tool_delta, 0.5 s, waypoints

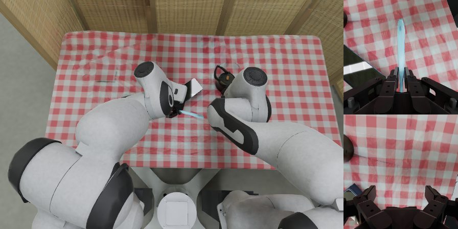R 215 929 304, -7 100 0, 4 0 -100, 85. L 30 957 322, 35 93 -10, -27 0 -96, 10. Camera 1092, 0 95 30, 100 0 0

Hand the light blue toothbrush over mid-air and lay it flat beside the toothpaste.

R572528494499508499500 L466498497486502534490
